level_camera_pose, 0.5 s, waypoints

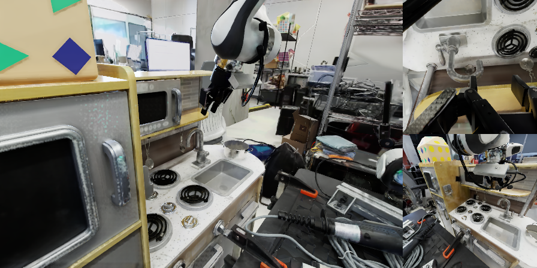R 35 176 692, -26 93 26, -70 0 -72, 45. Camera 473, 2 36 93, 100 -4 0
R509544423474593526430500428045

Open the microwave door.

R492529407471593523437500423045
